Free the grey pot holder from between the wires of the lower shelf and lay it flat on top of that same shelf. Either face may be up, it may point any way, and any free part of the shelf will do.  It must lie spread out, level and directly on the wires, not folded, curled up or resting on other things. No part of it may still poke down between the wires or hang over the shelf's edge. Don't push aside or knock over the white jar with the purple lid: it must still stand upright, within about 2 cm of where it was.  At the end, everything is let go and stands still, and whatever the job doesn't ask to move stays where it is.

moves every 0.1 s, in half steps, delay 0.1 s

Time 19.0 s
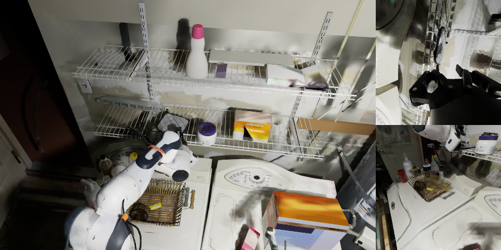C543 R493742485498525597487404525060e435697332

R486482453502494501524
R489484457502494501523
R492484462502494501514
R494484469504496501506
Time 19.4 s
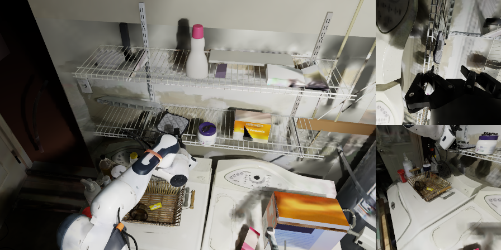C543 R491740479497526597486404525085e434695325

R495484474
R496486478
R497486481
R499486481
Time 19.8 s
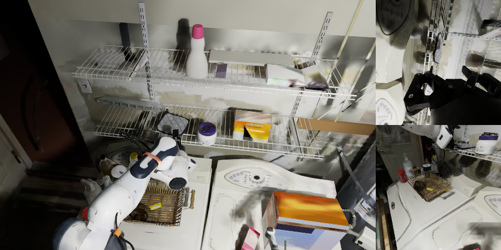C543 R490739475497525597487404524085e433694321

R500486484
R501488488
R500492494
R501494498
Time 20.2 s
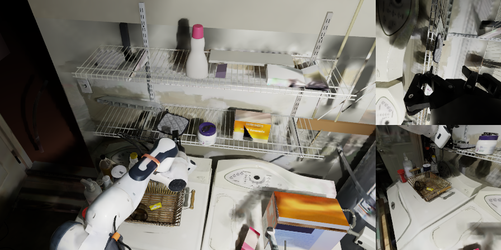C543 R490738473497525597487404524085e433694319

R502494501
R501494502
R501494502
R501494502
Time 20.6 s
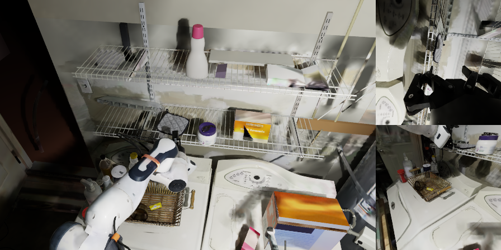C543 R490738473497525597487404524085e433694319

R501494502
R499496502
R499498504
R497498503
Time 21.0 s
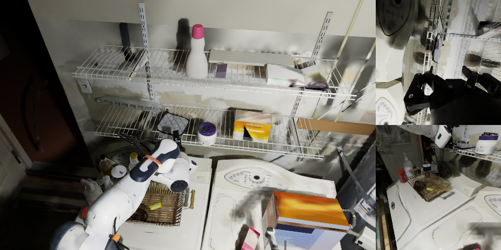C543 R490737473496524597487404523085e433694319

R499500504
hold
hold
hold
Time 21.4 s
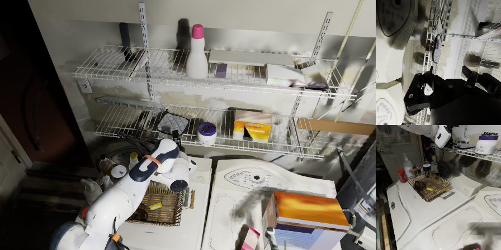C543 R490737473495524597487404523085e433693319

hold
hold
hold
hold
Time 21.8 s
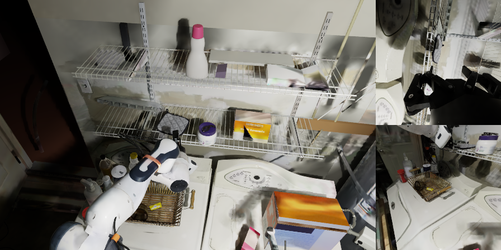C543 R490737473495524597487404523085e433693319

hold
hold
hold
hold
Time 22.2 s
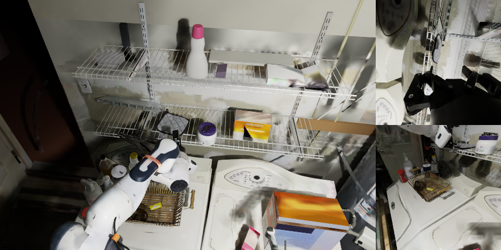C543 R490737473495524597487404523085e433693319

hold
hold
hold
hold
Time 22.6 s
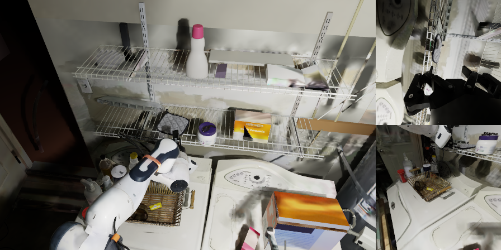C543 R490737473495524597486404523085e433693319

done
